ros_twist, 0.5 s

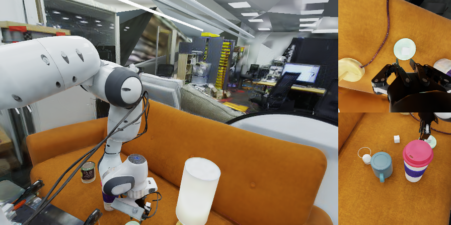R 426 -122 43, 2 0 -100, -3 100 0, 45. Camera -60 -426 791, 88 34 -34, 38 -92 8

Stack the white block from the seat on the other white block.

twist: {linear: {x: 0.107, y: 0.001, z: 0.000}, angular: {x: 0.00, y: 0.00, z: 0.13}}
gripper: {position: 0.046}
